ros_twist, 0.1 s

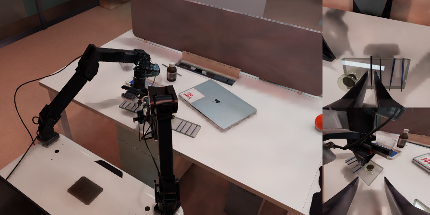R 358 29 48, 63 72 -28, 75 -66 0, 58. L 379 113 23, -24 -2 -97, -13 99 1, 13. Camera -508 -617 940, 65 43 -63, 56 -83 0

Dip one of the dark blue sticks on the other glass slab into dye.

right_twist: {linear: {x: 0.000, y: 0.000, z: 0.000}, angular: {x: 0.00, y: 0.00, z: 0.00}}
right_gripper: {position: 0.058}
left_twist: {linear: {x: 0.003, y: -0.001, z: 0.005}, angular: {x: -0.02, y: 0.00, z: -0.03}}
left_gripper: {position: 0.000}
